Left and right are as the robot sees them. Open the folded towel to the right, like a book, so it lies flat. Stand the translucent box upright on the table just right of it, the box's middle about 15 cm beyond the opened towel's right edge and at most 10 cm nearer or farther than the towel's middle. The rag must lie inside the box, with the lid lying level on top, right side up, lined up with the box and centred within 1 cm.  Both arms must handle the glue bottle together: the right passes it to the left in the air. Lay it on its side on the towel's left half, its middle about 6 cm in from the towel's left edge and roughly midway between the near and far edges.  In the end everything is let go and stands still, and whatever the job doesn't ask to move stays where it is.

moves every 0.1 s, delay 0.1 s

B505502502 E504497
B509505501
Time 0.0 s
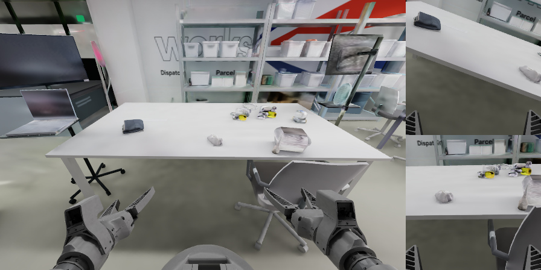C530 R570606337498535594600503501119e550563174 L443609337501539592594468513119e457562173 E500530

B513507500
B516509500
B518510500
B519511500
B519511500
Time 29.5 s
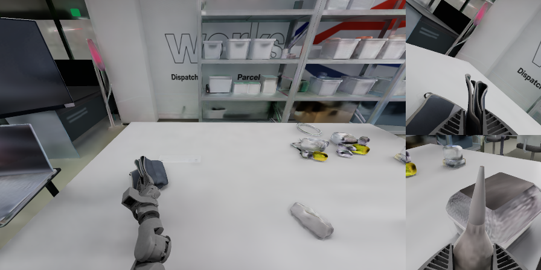C530 R704625306569550553559504419043e589590200 L427633380459511591571442539019e432605226 E500530

R468487512500493503500 L515492506495502511500
R478491507500495502500 L513494505496502508500
R478491508500495502500 L513494505497502508500
R472489511500494503500 L515494505496502510500
R468487513500493503500 L516493506495502511500
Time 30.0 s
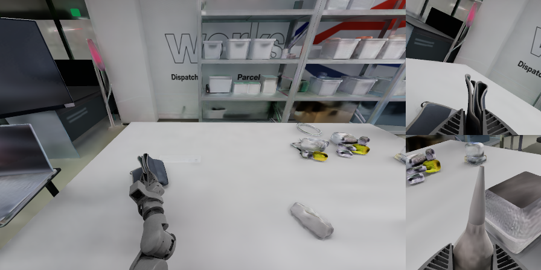C530 R690620312560552560567508426043e589587197 L431629382459510591580457541019e431606228 E500530

R478491508500495502500 L513495505496502507500
R478492508500495502500 L513495504496502508500e507502501
R472490511500494503500e502499500 L515495504496502510500e510502501
R468487513500493503500e503499501 L515496505495502511500
R478490510500495502500 L511498504496501508500
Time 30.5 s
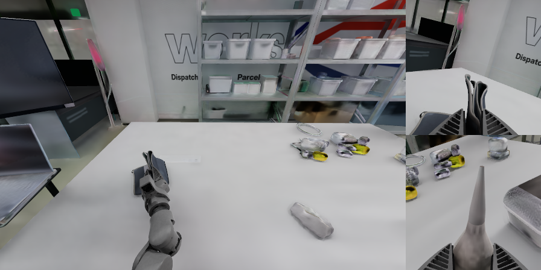C530 R676614317551555566574512433043e590585195 L436627384459510591587475542018e433606230 E500530

R477492510500495502500 L514496504497501508500e511502502
R471491512500493502500 L516496505496502510500e514503501
R467490514500492502500 L517498505495502510500
R477494510500495502500 L512498504497501507500
R477496510500495502500 L515497504497501507500
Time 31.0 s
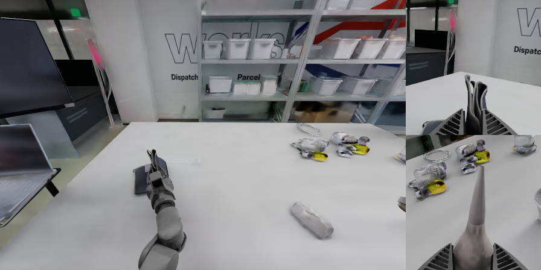C530 R662610323541557571580516442043e592584195 L440625385459509591590492542018e437607231 E500530

R471496513501493503500 L517498505496502510500e513502503
R466495515501492503500 L518499506495502512500e515502503
R476497510500494502500 L513502504496501507500
R475499510500494502500 L515502504496501509500
R469500512500493503500 L521501505495502513500
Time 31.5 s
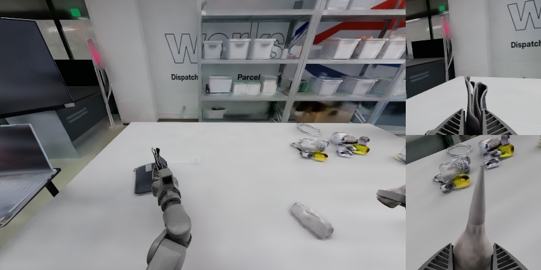C530 R649608329530558576584521450043e594584196 L446623387459507591591509541018e441608233 E500530

R470500512500494503500 L520501505495502512500e513501505
R470500512500494503500 L521502505495502512500e515501505
R466500514500492503500 L524506506494502514500
R473500512500493502500 L521506505495502511500
R473500512501494502500 L521508505495503511500
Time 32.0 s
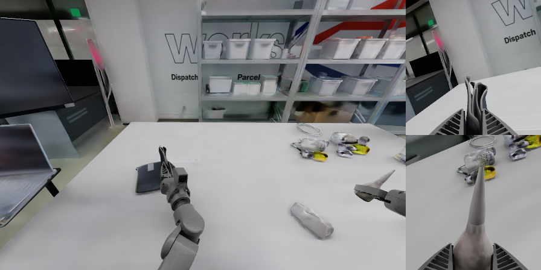C530 R635608334519559579588525460043e596583197 L454623389459505591587533537018e445609237 E500530

R467500514501493503500 L525511505494503514500e513501509
R472499512501494503500e508497503 L521511504495502512500e514500506
R473498512500494503500e509496504 L522514503495502511500
R468499514500493503500 L525517504494502514500
R475500512500494502500 L520516503494502512500
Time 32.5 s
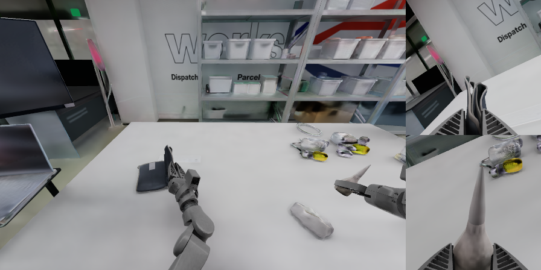C530 R620608340507559580590530470043e599583199 L463625392461501592578554533018e449609242 E500530

R474499512501494503500 L519520501493503511500
R468499514501493504500 L520524499492504513500
R474499512501494503500 L517523498492503511500e506500503
R475498512501494502500 L512527490490507507518e495500488
R470498514501493503500 L511529482488510505518
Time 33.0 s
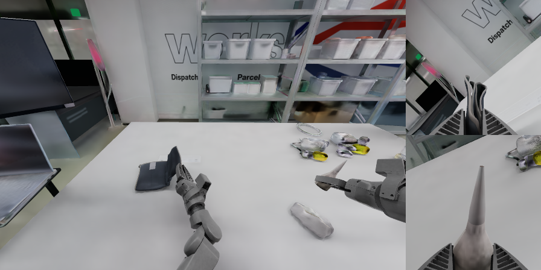C530 R607608345496559581592534480043e602584203 L471631392465502594567571523021e450609246 E500530

R475498512501495503500 L506516483492509505512
R475498513501495503500 L510518487492510505521
R469498515501493503500 L512522489491512505519
R475497512501494502500 L510519490492509504511
R475497512501495503500 L510519493493509504510
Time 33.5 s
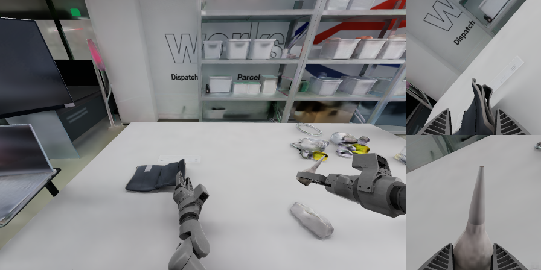C530 R593608351484558580592539490043e605584209 L474642386481515597564577500052e440608238 E500530

R469498514501494504500 L513524495491511504509
R476498513501495503500e510497512 L510520496493509503505
R476497513501494502500e511496514 L510508485497505502500
R469499514500493503500 L514503473498503501500
R475498512501494503500 L513503474
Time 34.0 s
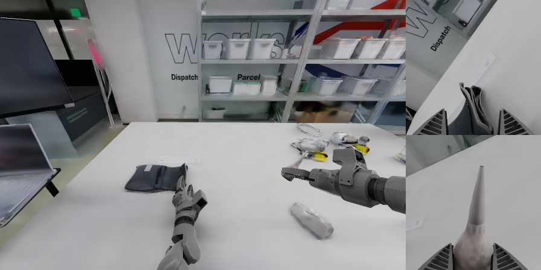C530 R581608356475556579590543498043e608584214 L478649383491523597559579486060e433607237 E500530

R477496513501495502500 L510493476498503497500
R472498515501494503500 L510482475499506494500
R476497513501495502500 L508486478499505494500
R477496514501495502500 L505483486498507491500
R470497515501493503500 L503474492497509488500
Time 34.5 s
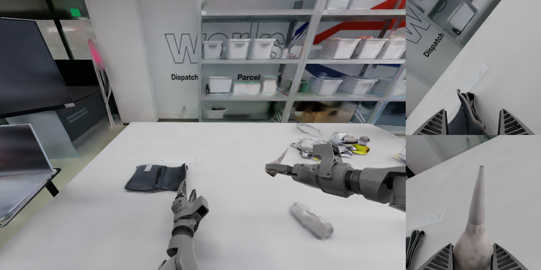C530 R565608362463554575587548509043e612585223 L483643371500526597564574480060e427604226 E500530

R476496513501494503500 L502476494498508491500
R477496514502495502500 L504481494498508490500
R471497515501494503500 L505481496498510487500
R478496513501495502500 L505484497499508490500
R478494515502495502500 L506486497498508491505
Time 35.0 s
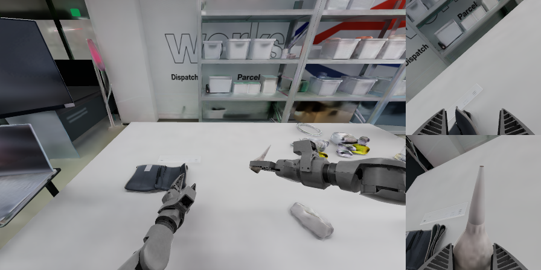C530 R551608367452552571583552518043e614585233 L483631370519527594573560468060e415598221 E500530

R470497515502493503500 L506485499498510488505
R478496514502495502500 L505486499499508490500
R480494516502495502500 L506488498498508490500
R472496517501494503500 L506486500498510487500
R480495516502496502500 L504487501499508490500
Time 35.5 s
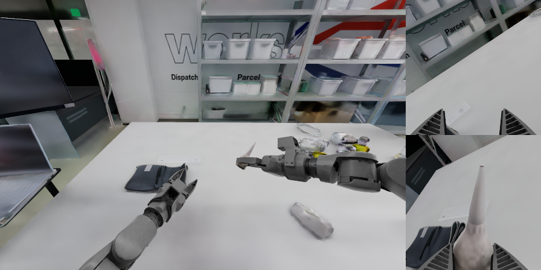C530 R537608372441548565577557527043e615585243 L485624370538524589578544455064e408593219 E500530

R480492517503495502500 L504491500498508491505
R472497517502494503500 L505488501498509488505
R479495516502495502500 L503489503499507490500
R479492517502495502500 L502489503498507490500
R472496516501494502500 L503486504498509488500
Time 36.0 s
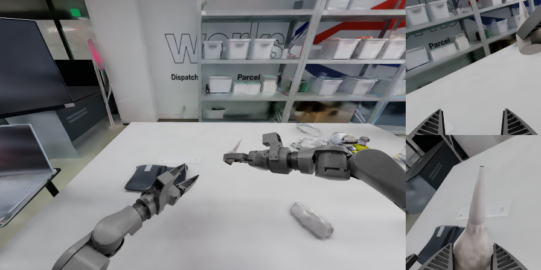C530 R524607378433544560571560535043e613586255 L487617370554518582578528443068e405591221 E500530

R477495514502495502500 L502488504499507491500
R478493515502495502500 L502489504499507491500
R476497514501494502500 L503487503499508489500
R477495514502495502500 L500488505499507490505
R488495510502498501500 L499493504500504494500
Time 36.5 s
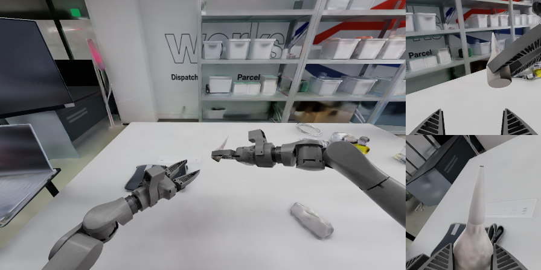C530 R511607383425541553565563543043e608588267 L489611370567509573573512432069e403591226 E500530

R489498507501498501500 L500494503500503496505
R488501506500497501500 L501493502499504495500
R487500506500497501500 L500492503499504495500
R490499506501498501500 L500494503500503496500
R492499505501498500500 L500495503500502496500e503504505
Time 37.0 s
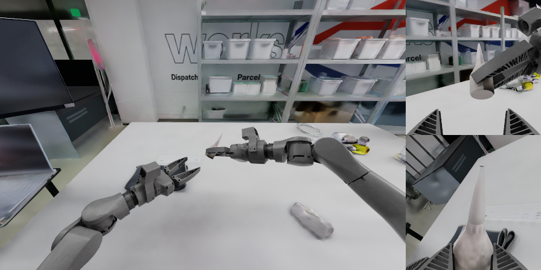C530 R505606386422538550561564546043e604589272 L490608371573505569569505427073e403592229 E500530

R494500504 L500496502500501497500
R495500504500498500500 L499495502500501497500
R495502503 L500495502500502497500
R495501504 L500496502500502497500
R494501503501499500500 L500496502500501497500
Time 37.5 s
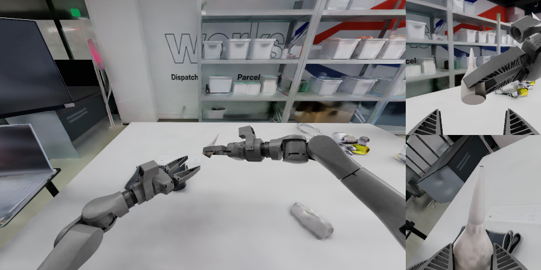C530 R502605387421537548559565548043e602589276 L490607371575501566566502425073e404593231 E500530

R497502502 L500497502
R499502501 L500498501
hold
hold
hold
hold
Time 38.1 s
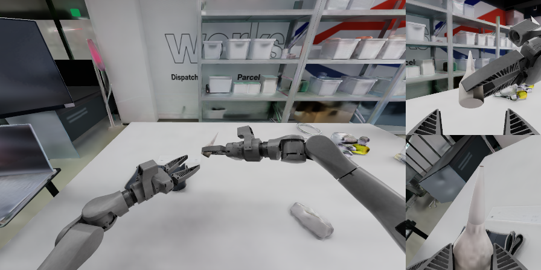C530 R501605388420537547559565549043e601590276 L490606372575500566566501425073e404594232 E500530

hold
hold
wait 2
L512500510
L523500520
L519502517
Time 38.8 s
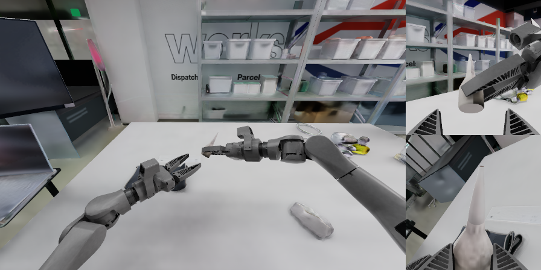C530 R501606388420537547559564549043e601590276 L492605374575499566566500425073e405595234 E500530

L516501517
L519504517
L519503517
L512503511
L510503509
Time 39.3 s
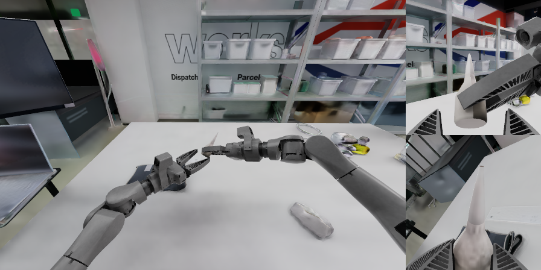C530 R501606388420537547559564549043e601590276 L501605382575499566566500425073e408598243 E500530

L510505508
L510504508
L507504505
L506504504
L506505504
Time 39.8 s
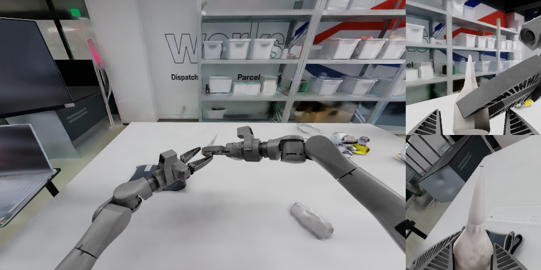C530 R501606388420537547559564549043e601590276 L504604385575498566566500425073e410599247 E500530

L507505504
L506505504
L506505504
L506505504
L505505502
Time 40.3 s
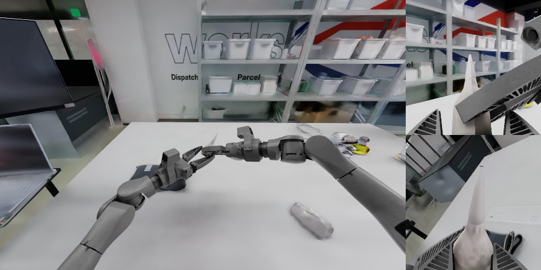C530 R501606388420537547559564549043e601590276 L506604387575499566566500425073e411600249 E500530

L503506501499500501495
L503506500499500501495
L503506499499500501490
L503505499499500501490
L502505499499500501490
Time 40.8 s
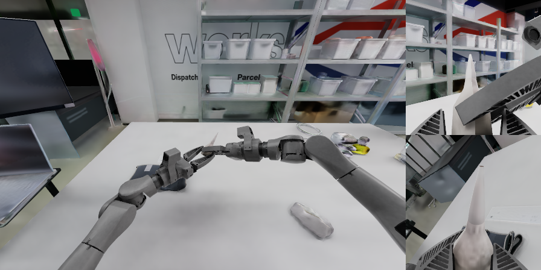C530 R501606388420537547559564549043e601590276 L507605388575499566566500425063e412600250 E500530

L502503499499500501490
L501502499500500501493
hold
L502501498
L502500498
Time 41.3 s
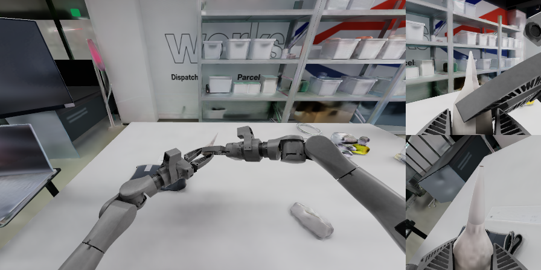C530 R501606388420537547559564549043e601590276 L507605388575500567567500425051e412600250 E500530

L501500499
L501501499500501500495
L501501499500501500495
L502500498500501500490
L502500498500501500490
L502500499500501500490
L502499499500501500490
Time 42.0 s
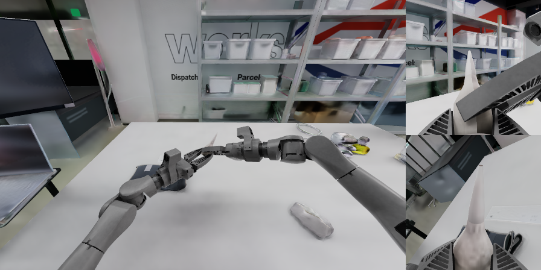C530 R501606388420537547559564549043e601590276 L507606388575500566566501425045e412600250 E500530

L502500498500501500495
L502500498500501500495
L502499499500501500495
L502499499500501500505
L502499498
L502500498
L502500499
L502499499
L502499498
L502499498
L502499499
L502499499
L502500498
L502499498
L502499499
L502499499
L502500498
L502499498
L502499499
L502499499
L502499498
L502500498
R500499500500500500514 L502499499
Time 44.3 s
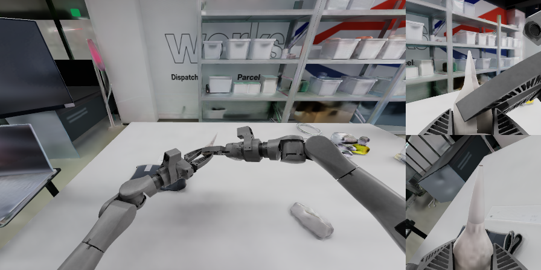C530 R501606388420537547559564549043e601590276 L507606388575500566566501425045e412600250 E500530

R500499500500500500506 L502499499
hold
L499499501
hold
hold
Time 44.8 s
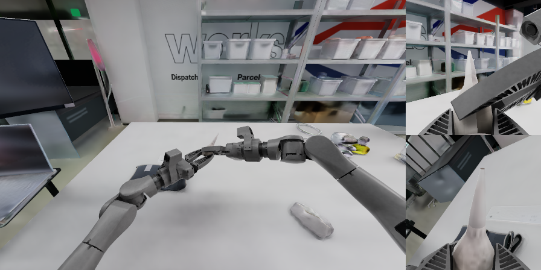C530 R501606388420537548559564549048e601590276 L508606387576500565565501424045e412600250 E500530

hold
R500499500500500500524
R500499500500500500524
R500499500500500501513
hold
hold
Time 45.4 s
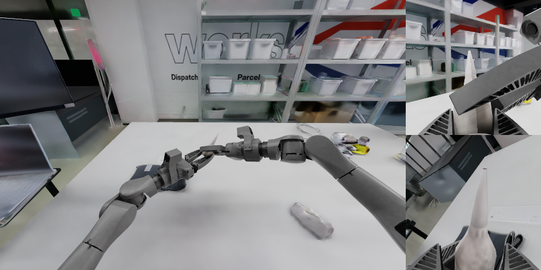C530 R500605388420537547559565549071e601590276 L508606387576500565565501424045e412600250 E500530

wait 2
R513495494
R524489486
R529490480
R519498483
R520500484498500498500 L485502500497498502500
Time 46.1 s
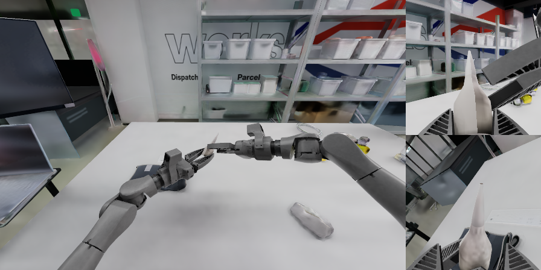C530 R509600384420536549559565549071e607587271 L508606387576500565565501424045e411599250 E500530

R525496481498501498500 L471505499494497504500
R531497480498502498500 L463509498493497506500
R519504483 L476508497495498504500
R520508484498503497500 L477507497495498504500
R527505483498506497500 L469508497494497505500
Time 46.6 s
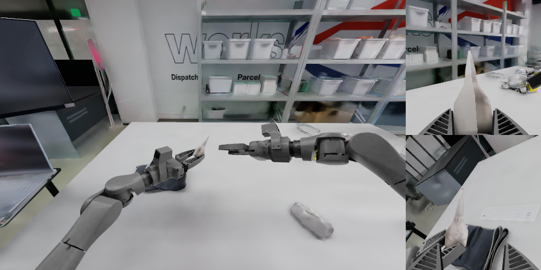C530 R522597378423538551562564546071e614583263 L496607387573510568568499427045e405596246 E500530

R532509481497507496500 L463509497494497506500
R520512484496504497500 L476508497496498504500
R519511485496505498500 L477508497495498504500
R527507485497507497500 L470507497494497504500
R530510481497508497500 L464508497493497505500
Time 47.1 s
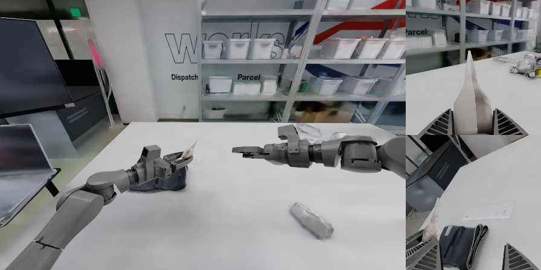C530 R536597373431543559570562536071e618580251 L482610387568522570572498430045e399591243 E500530

R518511483497504498500 L477507497495498504500
R518511483496504498500 L477507497495498504500
R527507484497507497500 L469507497494498505500
R531509482497508497500 L463508497493497506500
R518510485497504498500 L476506497496498504500e494494498
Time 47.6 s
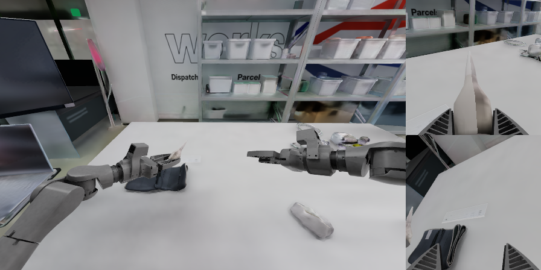C530 R551599367442548566577559525071e618581239 L467613386563534570575496434045e394585242 E500530

R518508485497505498500 L477506497496499504500
R526505485497507497500 L469508497494498505500
R530508482497508497500 L462508498493496506500
R519508486497504498500 L475505499495498504500
R519507486497504498500 L475505499496498504500
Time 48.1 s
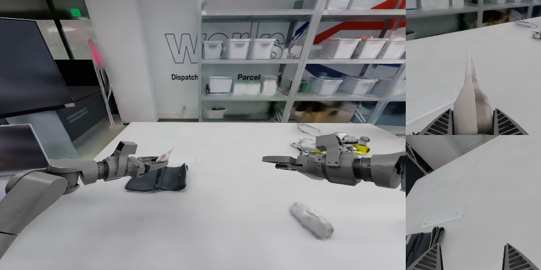C530 R564601362452553570582556514071e617581230 L454616385558544569578496437045e390581242 E500530

R528505486498507497500 L468505499495497505500
R531507483497508497500 L462507498493497505500
R518507486497505499500 L474505498495498503500
R519506487498505498500 L473504500496497504500
R527505486498507497500 L469505498495497505500
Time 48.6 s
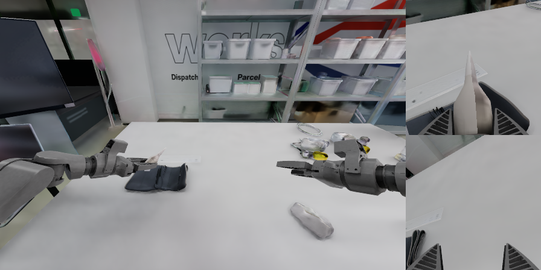C530 R578603356463557573585552502071e615581221 L440620384552555566580497440045e385574243 E500530

R532506484497508497500 L462505499493497506500
R519505487498505498500 L473503499495498504500
R519506487498505498500 L473502500496498504500
R527505486497507497500e498492483 L468505499495497504500
R532506484497508497500e499491482 L461505499494496505500
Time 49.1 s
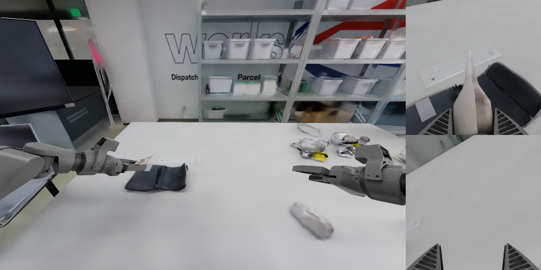C530 R592604350475561576587548490071e612580214 L426623382545564562582497444045e382567246 E500530

R520505489498505498500 L472502500496497504500
R521505489498505498500 L471502500496497505500
R530504488498507497500 L465505499494497506500
R534505485498509497500 L460507498493497506500
R521504489498506498500 L473506499496498504500
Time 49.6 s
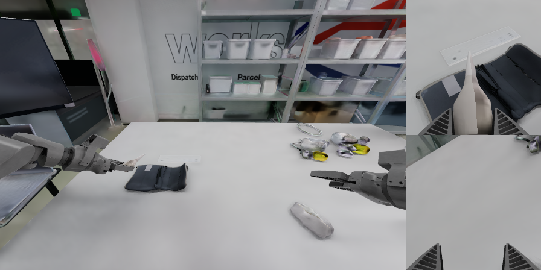C530 R606605344487564576587543478071e611577208 L411624382537573558585498448045e379560249 E500530

R521504489498505497500 L487503500498499503500
R528503488498507497500 L497504499
R534505485498509497500 L497503499
R523504490498506498500 L498504499
R524504490498506497500e499493491 L498504499
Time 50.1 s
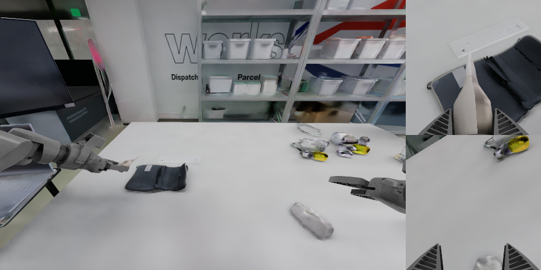C530 R620607338499567575586539466071e609576203 L407625382534575556586499449045e378556251 E500530

R530503488498507497500 L498504499
R535504484498509496500 L498502499
R525504489498506497500
R524503490498506497500
R531503488498507497500
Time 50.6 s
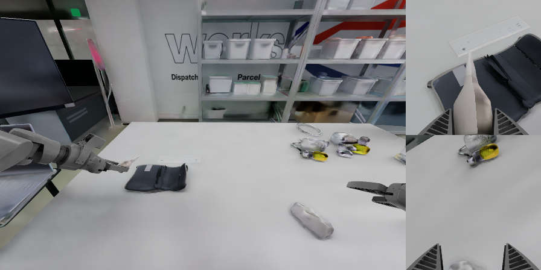C530 R633608333511569572583533455071e608574199 L406625382534576556586500449045e378556251 E500530

R536504485498509496500e499491490
R526504489498506497500e500490491
R525504489498506497500
R531503487498508497500
R536503485498509497500
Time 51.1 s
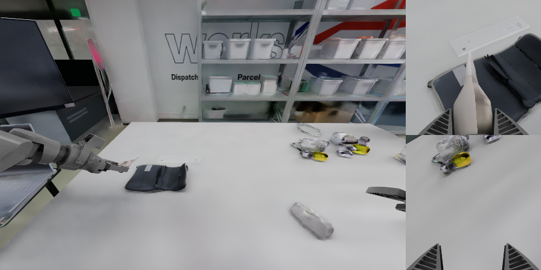C530 R647610327523570568578528445071e608572197 L406625382534576556586500449045e378556251 E500530

R525503490498506497500e502490493
R525503490498506497500e503488492
R530503487498507497500
R536503485498509496500
R525502490498506497500
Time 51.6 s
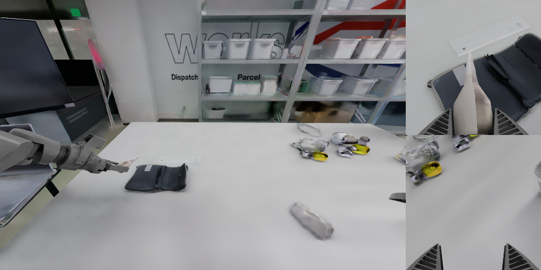C530 R662611321535570562572523434071e608568194 L406625382534576556586500449045e378556251 E500530

R524503490498506497500e504489496
R530504488498507497500e505487495
R534505485497508496500
R522504490498506498500
R522505491498506498500
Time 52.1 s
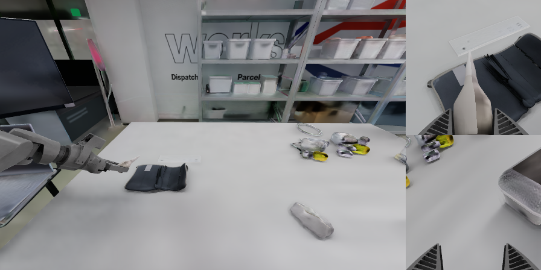C530 R677612315546570555564517425071e610565194 L406625382534576556586500449045e378556251 E500530

R529505488498507497500e505490499
R534504487498508496500e507488499 Le499495499
R522505490498505498500 Le499495498
R522505490498506498500
R529505487498507497500 L502499501
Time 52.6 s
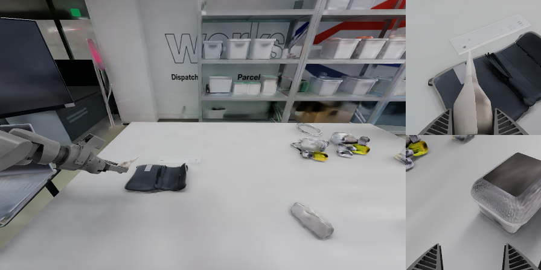C530 R690613310555569547555512418071e612562194 L405626381533576556586500449045e378555251 E500530

R534504487498508496500e508491504 L502499501
R523503492498506497500e508488502 L502499501
R523504490497506497500
R528505487497507497500
R532505487498508497500
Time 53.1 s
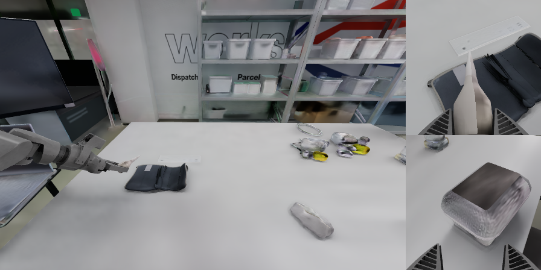C530 R704614303564567537545507411071e615559196 L406625382533576556586500449045e378555251 E500530

R522503493499505498500
R519502494499504498500e507489504
R518502493498504498500e508487503
R515505493498504498500
R511505495499503499500
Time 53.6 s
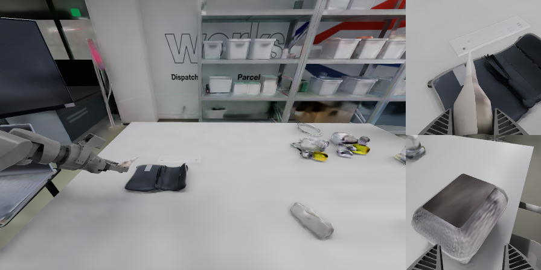C530 R716615299570565530536503407071e618557199 L406625382533576556586500449045e378555251 E500530

R510503496499503499500
R509502497e505490503
R507502499499501499500e505488501
R505503497
R504502498499501500500
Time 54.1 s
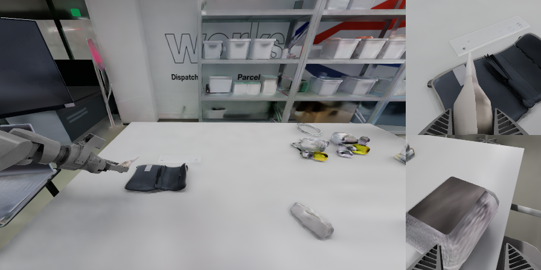C530 R720616297572564526533502405071e620554200 L406625382533576556586500449045e378555251 E500530

R504501498499502500500
R504501499
R503502500e504489500
R501502501e503489499
hold
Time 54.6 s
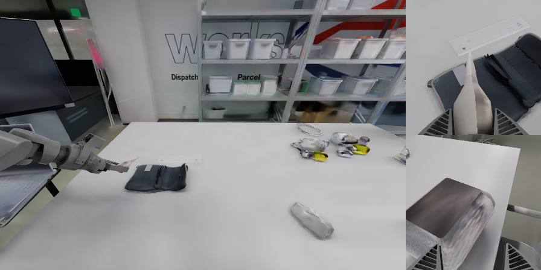C530 R723616296573564524531501405071e621553201 L406625382533576556586500449045e378555251 E500530

hold
hold
hold
R512506497 L501511506500500500490
R526512492 L502521511
R531516487 L501521516
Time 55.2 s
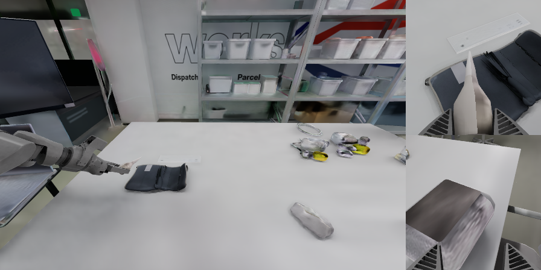C530 R726617295573564525531502405071e622551202 L407630382534576555586499449045e378556252 E500530

R531516487 L499520518
R532516488 L499520519
R532515488 L499520518
R528519490 L500521519
R525525492 L501524520
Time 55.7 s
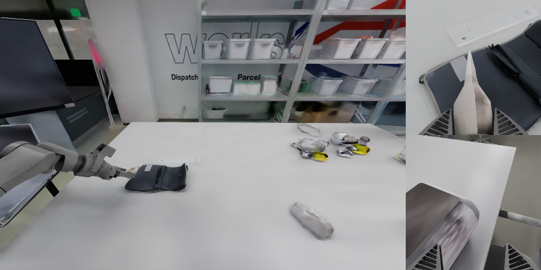C530 R742625289572565524531501405071e624552207 L408643389534577555586499449045e380561259 E500530

R521521495500501499500 L500519518
R516518505 L499511514
R512521514 L499509509
R510511525 L499510505
R509500532 L499510503
